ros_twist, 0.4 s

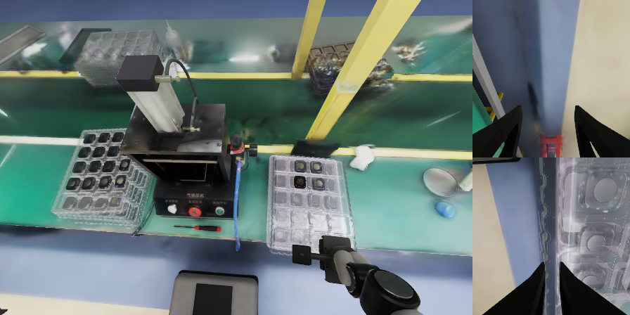R 338 -395 57, 2 1 -100, 100 -6 2, 12. L 163 378 165, 1 25 -97, -100 0 -1, 47. Camera 350 -176 671, 43 7 -90, 6 -100 -5

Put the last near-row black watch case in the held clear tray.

right_twist: {linear: {x: 0.018, y: 0.010, z: -0.009}, angular: {x: 0.00, y: 0.00, z: 0.00}}
right_gripper: {position: 0.000}
left_twist: {linear: {x: 0.000, y: 0.000, z: 0.000}, angular: {x: 0.00, y: 0.00, z: 0.00}}
left_gripper: {position: 0.046}
